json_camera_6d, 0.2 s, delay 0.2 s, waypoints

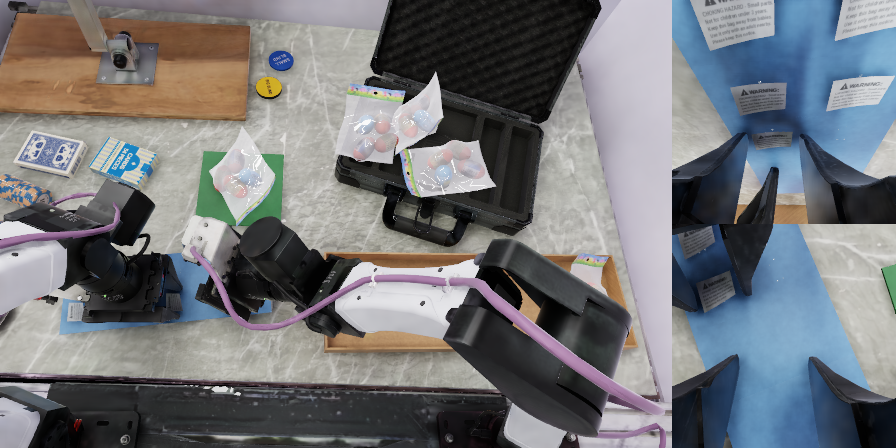R -175 89 698, -85 1 52, 25 -88 41, 53. L -249 115 686, -2 41 91, -1 -91 41, 40. Camera 707, 9 -40 -91
{"right": {"position": [-0.175, 0.089, 0.698], "rotation": [-0.461, -0.482, -0.745, 0.248, -0.876, 0.414], "gripper": 0.053}, "left": {"position": [-0.249, 0.115, 0.686], "rotation": [-1.000, 0.000, -0.021, -0.009, -0.910, 0.413], "gripper": 0.040}}

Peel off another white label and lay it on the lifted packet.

{"right": {"position": [-0.172, 0.100, 0.706], "rotation": [-0.498, -0.481, -0.722, 0.236, -0.876, 0.421], "gripper": 0.052}, "left": {"position": [-0.247, 0.119, 0.691], "rotation": [-1.000, -0.004, -0.017, -0.003, -0.911, 0.413], "gripper": 0.022}}
